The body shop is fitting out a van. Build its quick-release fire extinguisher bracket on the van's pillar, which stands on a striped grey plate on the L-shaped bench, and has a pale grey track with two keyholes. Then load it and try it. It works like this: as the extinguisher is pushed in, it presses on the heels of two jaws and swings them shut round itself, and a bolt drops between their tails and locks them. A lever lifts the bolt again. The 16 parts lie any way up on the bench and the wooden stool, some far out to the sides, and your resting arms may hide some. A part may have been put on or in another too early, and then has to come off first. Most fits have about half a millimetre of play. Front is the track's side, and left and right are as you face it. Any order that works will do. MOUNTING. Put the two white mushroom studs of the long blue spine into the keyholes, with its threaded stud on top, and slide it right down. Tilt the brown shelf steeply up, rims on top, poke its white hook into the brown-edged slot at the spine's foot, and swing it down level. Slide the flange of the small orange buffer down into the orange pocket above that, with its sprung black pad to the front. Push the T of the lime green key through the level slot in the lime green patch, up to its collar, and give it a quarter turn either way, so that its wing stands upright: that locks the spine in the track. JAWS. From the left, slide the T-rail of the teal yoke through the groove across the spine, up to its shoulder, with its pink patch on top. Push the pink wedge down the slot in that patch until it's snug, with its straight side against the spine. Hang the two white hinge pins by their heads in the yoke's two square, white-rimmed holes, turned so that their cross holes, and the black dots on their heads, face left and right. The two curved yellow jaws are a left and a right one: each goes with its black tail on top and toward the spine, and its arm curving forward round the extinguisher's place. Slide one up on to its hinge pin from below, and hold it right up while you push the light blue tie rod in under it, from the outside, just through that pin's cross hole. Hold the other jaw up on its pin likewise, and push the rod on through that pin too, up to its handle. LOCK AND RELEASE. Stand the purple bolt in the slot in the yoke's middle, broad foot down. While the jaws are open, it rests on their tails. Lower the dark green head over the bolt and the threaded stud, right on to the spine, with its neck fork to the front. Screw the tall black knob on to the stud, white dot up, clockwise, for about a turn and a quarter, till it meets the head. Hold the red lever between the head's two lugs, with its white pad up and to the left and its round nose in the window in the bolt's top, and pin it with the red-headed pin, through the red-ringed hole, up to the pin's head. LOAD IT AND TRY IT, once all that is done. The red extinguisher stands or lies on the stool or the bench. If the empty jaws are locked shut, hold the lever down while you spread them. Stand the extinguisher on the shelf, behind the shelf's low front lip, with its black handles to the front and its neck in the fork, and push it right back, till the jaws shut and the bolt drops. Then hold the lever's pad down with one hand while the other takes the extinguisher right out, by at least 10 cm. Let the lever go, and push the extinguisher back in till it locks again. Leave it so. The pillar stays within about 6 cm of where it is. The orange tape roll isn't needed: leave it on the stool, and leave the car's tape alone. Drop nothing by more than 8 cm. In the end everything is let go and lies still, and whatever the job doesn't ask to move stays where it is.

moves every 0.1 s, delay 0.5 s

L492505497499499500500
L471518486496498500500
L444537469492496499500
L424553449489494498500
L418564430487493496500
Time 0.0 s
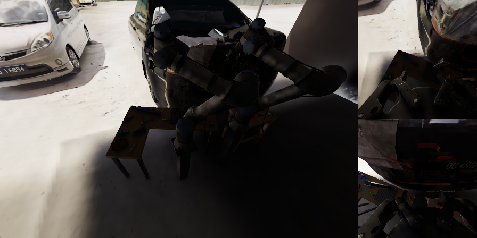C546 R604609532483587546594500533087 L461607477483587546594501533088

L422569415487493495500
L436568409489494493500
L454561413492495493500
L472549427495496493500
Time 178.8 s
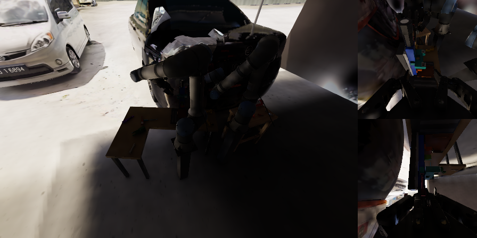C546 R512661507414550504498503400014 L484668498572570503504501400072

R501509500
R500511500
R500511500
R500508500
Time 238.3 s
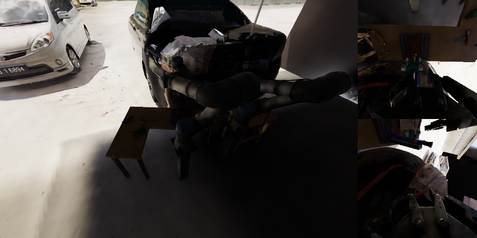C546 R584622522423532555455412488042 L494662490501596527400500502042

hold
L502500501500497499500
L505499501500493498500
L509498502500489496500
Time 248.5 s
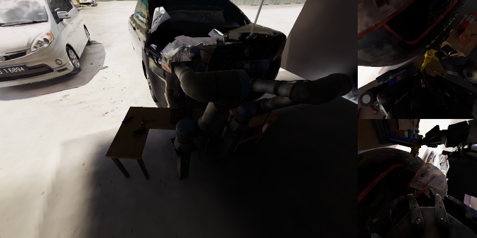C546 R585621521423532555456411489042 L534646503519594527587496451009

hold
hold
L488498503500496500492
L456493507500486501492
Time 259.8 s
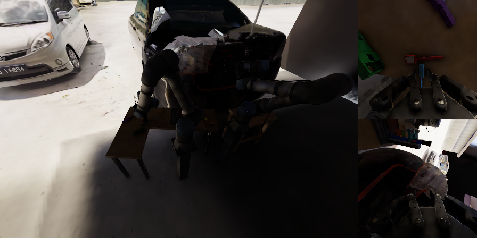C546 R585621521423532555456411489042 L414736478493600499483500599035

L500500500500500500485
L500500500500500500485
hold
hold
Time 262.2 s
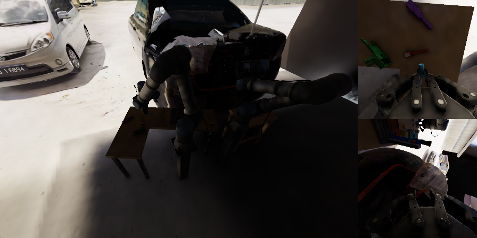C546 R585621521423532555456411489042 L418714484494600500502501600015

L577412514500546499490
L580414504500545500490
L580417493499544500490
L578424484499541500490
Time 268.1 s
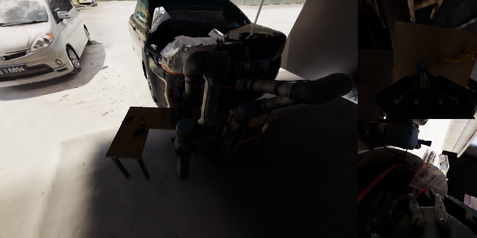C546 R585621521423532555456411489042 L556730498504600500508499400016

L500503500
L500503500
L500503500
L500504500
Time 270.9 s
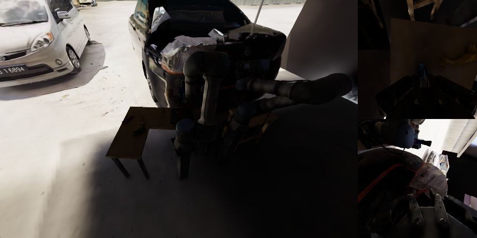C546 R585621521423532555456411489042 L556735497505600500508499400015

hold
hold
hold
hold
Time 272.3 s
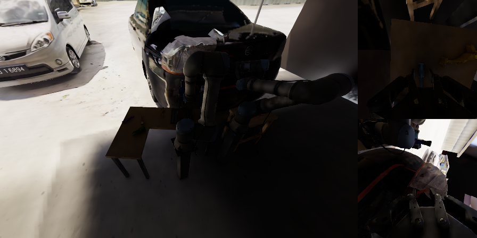C546 R585621521423532555456411489042 L556732497504600499508499400042

hold
hold
hold
L500500499500501500500
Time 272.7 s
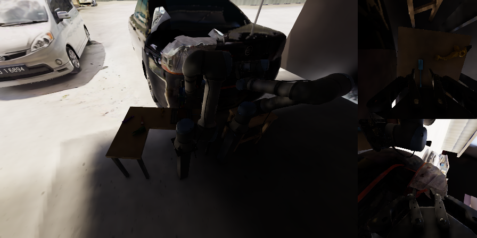C546 R585621521423532555456411489042 L555721497505600499508499400042

L501500497499504500500
L502501494498509499500
L504501491497515498500
L505501489497519497500
L505501486496522497500
L505501483496525497500
L506501481495527496500
L507501481496529494500
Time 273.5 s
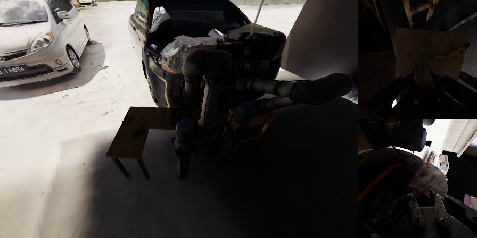C546 R585621521423532555456411489042 L556721496505600498500498400042

L508501480495529493500
L507500481496530493500
L507499481496529493500
L507498482496528492500
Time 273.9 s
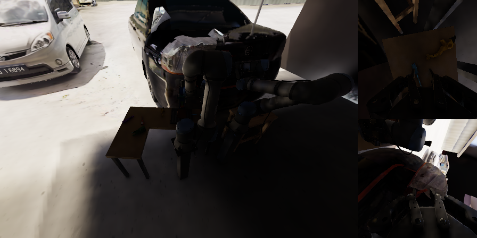C546 R585621521423532555456411489042 L558722491507599491472493404042

L507498482496526492500
L506498484497523492500
L505499486498520493500
L504499488498516494500
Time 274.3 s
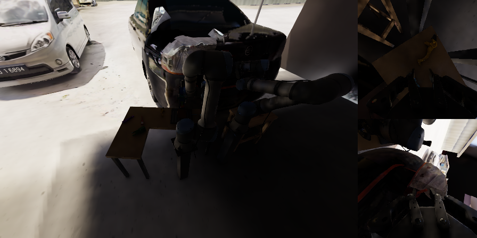C546 R585621521423532555456411489042 L560722484510598482439492422042

L503499491498512495500
L502499494499508497500
L501499498500504498500
hold
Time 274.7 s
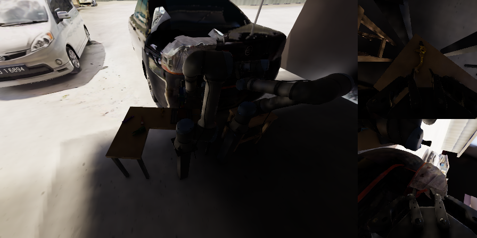C546 R585621521423532555456411489042 L563722478513596474416496445042

hold
hold
hold
L502513496
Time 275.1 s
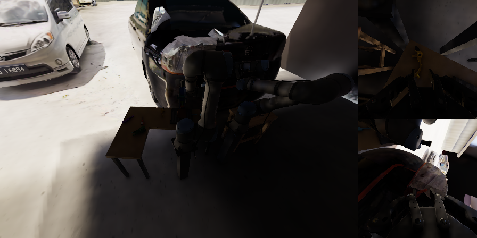C546 R585621521423532555456411489042 L564722475514594470409500458042

L506539488
L508550484
L506533488
L502510496
hold
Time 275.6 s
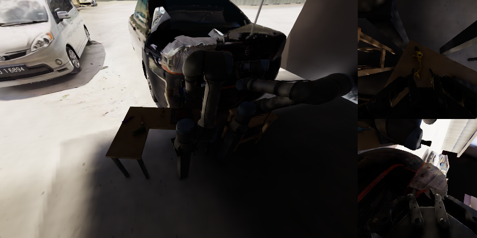C546 R585621521423532555456411489042 L564722475514595471409501459042

hold
hold
L500500499499500500460
L500500499499500500460
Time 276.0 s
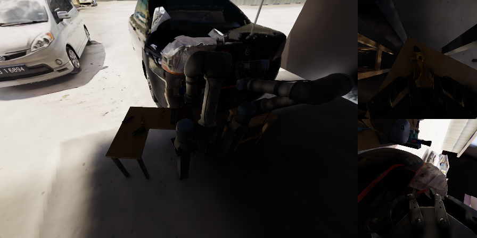C546 R585621521423532555456411489042 L566735471514595471409501459042

L500500500499500500460
L500500500500500500474
L500500500500500500490
L500501500500500500492
L500500500500500500492
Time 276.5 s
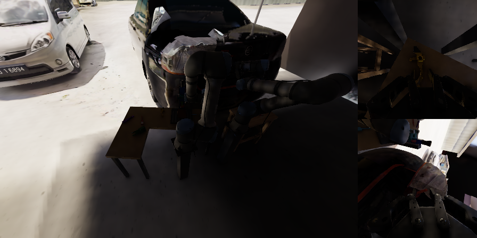C546 R585621521423532555456411489042 L566735471514594470409501459034

L500500500500500500492
hold
hold
hold
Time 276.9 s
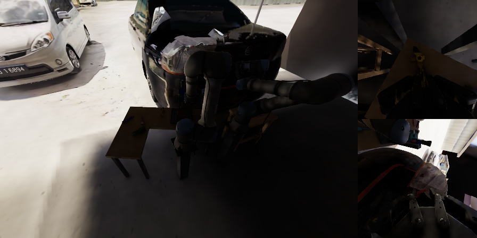C546 R585621521423532555456411489042 L566735471514594470409501459009

hold
L500488499499499501492
L500476499
L500467500
L500467500
L501479501
L501490501
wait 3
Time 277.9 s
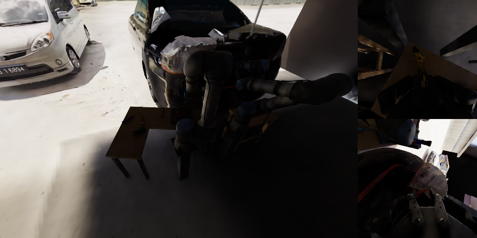C546 R585621521423532555456411489042 L566727470514594469409499458009

L500500500497479507492
L500500500494457514492
L500500500491441519492
L500500500491441519492
L500500500491441519492
L500500500492440519492
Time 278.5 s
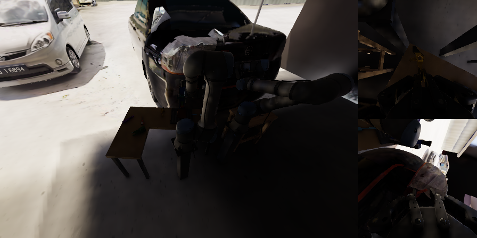C546 R585621521423532555456411489042 L566723471514594469411498454009

L500500501492440519492
L500500500491441519492
L500500500491441519492
L500500500491441519492
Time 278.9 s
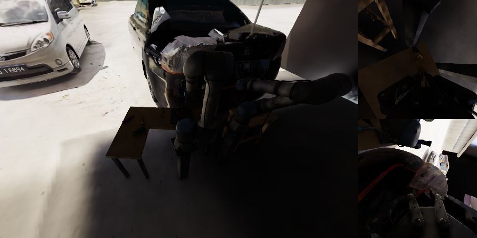C546 R585621521423532555456411489042 L566723470514594469461477411009

L486487503498455514492
L472472505505471509492
L462462507510482506492
L462464506510482506492
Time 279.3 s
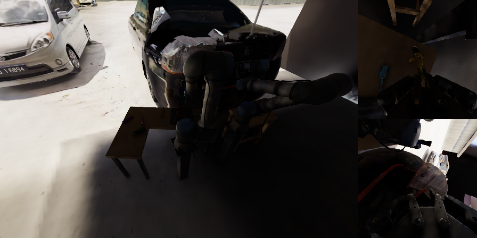C546 R585621521423532555456411489042 L566723471514594470538466414009

L462470506510481506492
L462474506510481506492
L471483506508485505492
L479488504506490504492
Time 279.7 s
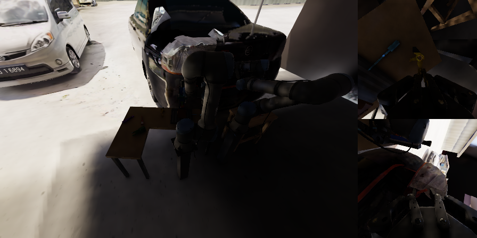C546 R585621521423532555456411489042 L558715472513597478582477448009

L485493503504493503492
L484493502504493502492
L484494503504492502492
L490496502503495502492
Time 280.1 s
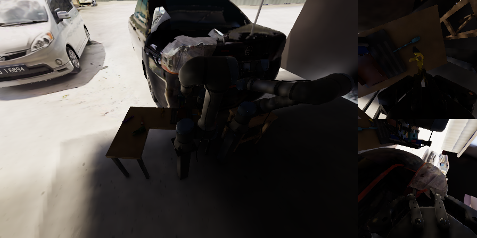C546 R585621521423532555456411489042 L546706474510599491593488464009

L490496502503495502492
L488496502503495502492
L483495502504492502492
L484496503504492503492
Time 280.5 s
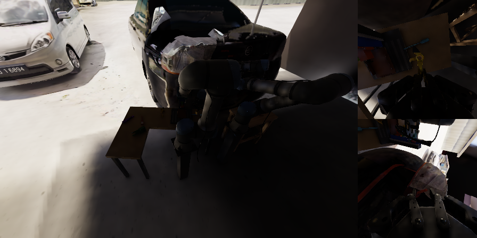C546 R585621521423532555456411489042 L539702475507600499596493475009

L485496502504493502492
L485497503504493503492
L484499503504492502492
L483500503505492503492
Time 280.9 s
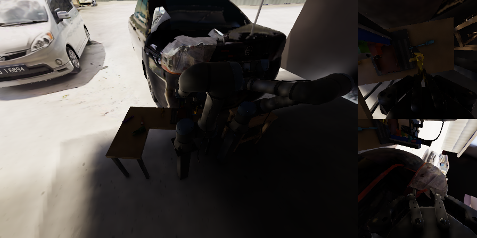C546 R585621521423532555456411489042 L536701476504600502598496480009

L483500503505492502492
L486499502504493503492
L486501502504493502492
L486503502504493502492
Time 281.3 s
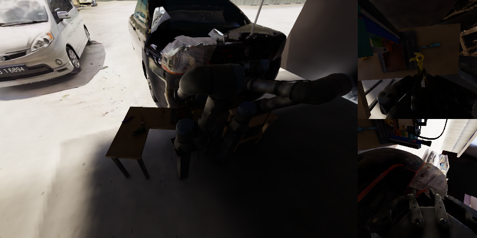C546 R585621521423532555456411489042 L530700477501600507599500489009

L484504502504493502492
L486503502503493502492
L487503502503494502492
L490502502503495502492
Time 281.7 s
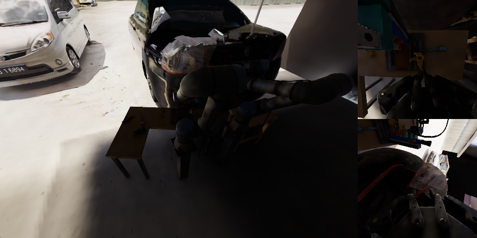C546 R585621521423532555456411489042 L525700478497599513600504499009

L491502503502496502492
L493502504502497501492
L494502505501497501492
L495502505501497501492
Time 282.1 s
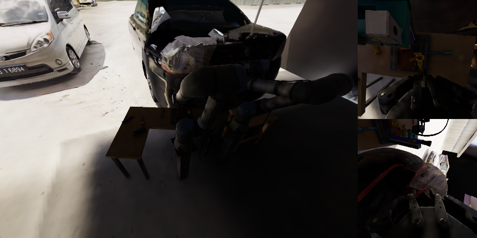C546 R585621521423532555456411489042 L520701479493598517600506508009

L495501505501497501492
L495501505
L495501505501498501492
L496501503
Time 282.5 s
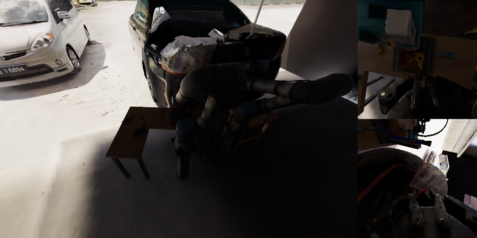C546 R585621521423532555456411489042 L516701480490598520599508513009

L497500503501498501492
L498500503
L499500504
L500501503
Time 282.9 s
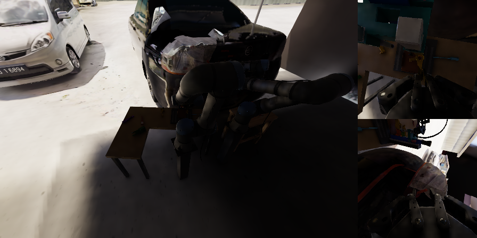C546 R585621521423532555456411489042 L515702482488597520598508516009

L500499504
L500500503
L500499504
L500500503
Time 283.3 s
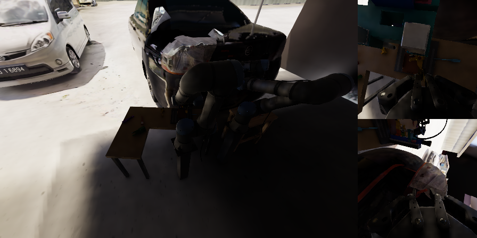C546 R585621521423532555456411489042 L514702482487597521598509518009

L500500504
L500501503
L500500503
L500499503
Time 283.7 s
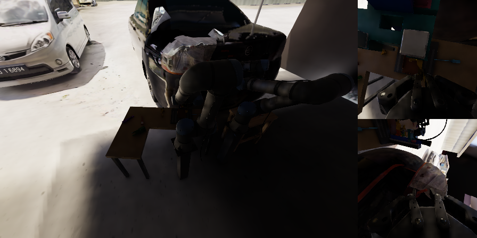C546 R585621521423532555456411489042 L514702484487597521598509518009

L500499503
L500500503
hold
hold
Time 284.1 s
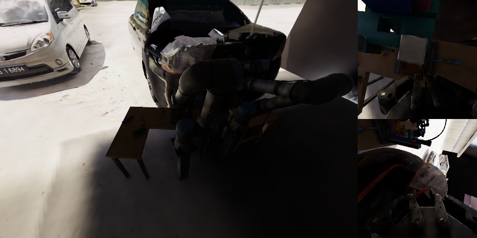C546 R585621521423532555456411489042 L514702485487597521598509518009

hold
hold
R498503501498500500500
R493511504494500502500
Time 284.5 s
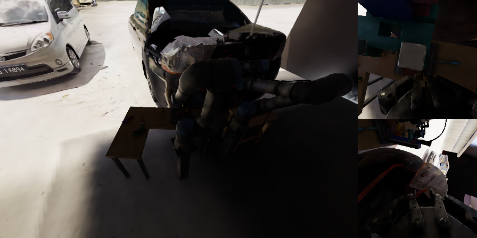C546 R585621521423532555456411489042 L514702486487597521598509518009

R486524508488501503500
R480538511482501505500
R475550512477502505500
R471561511472503506500
R467570506469504506500
R467578501466505505500
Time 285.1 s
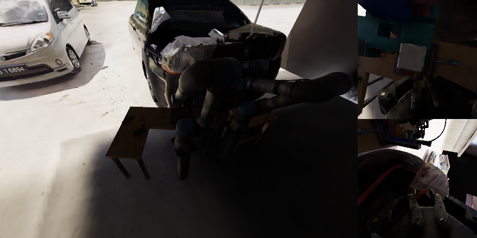C546 R583623522423533554457410494042 L514702486487597521598509518009

R469583494464506504500
R472585487463507503500
R476585479463509501500
R481582473464509499500
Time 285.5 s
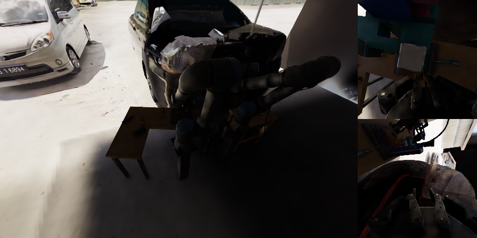C546 R574641526422543545463410522042 L514702486487597521598509518009

R487577469465510498500
R492571467468510497500
R496562467471510496500
R499552469476509495500
